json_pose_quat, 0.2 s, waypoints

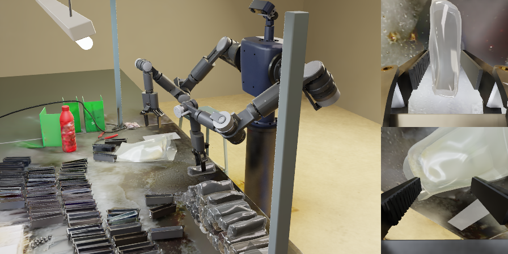R 441 -416 171, -7 2 -100, 64 -76 -6, 74. L 299 -65 64, -16 -8 -98, -10 99 -7, 49. Camera 984 1681 956, -32 -88 -34, -94 34 0
{"right": {"position": [0.441, -0.416, 0.171], "rotation": [0.021, -0.939, -0.343, 0.030], "gripper": 0.074}, "left": {"position": [0.299, -0.065, 0.064], "rotation": [0.081, 0.046, -0.995, 0.038], "gripper": 0.049}}

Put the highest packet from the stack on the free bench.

{"left": {"position": [0.297, -0.064, 0.038], "rotation": [0.083, 0.047, -0.995, 0.035], "gripper": 0.043}}
